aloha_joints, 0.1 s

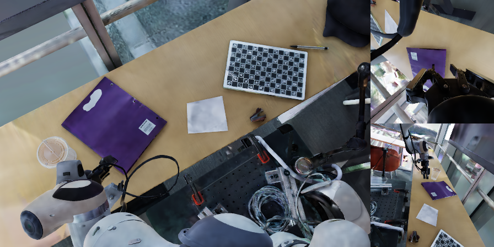R joints 57 39 -14 -107 -31 133 46, 495 352 59, 27 -43 -86, -32 80 -50, 50. Camera 298 184 989, 22 -12 -97, -48 -88 0
[0.990, 0.679, -0.236, -1.860, -0.539, 2.325, 0.802, 0.59]

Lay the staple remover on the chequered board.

[0.945, 0.480, -0.253, -2.075, -0.584, 2.422, 0.620, 0.85]
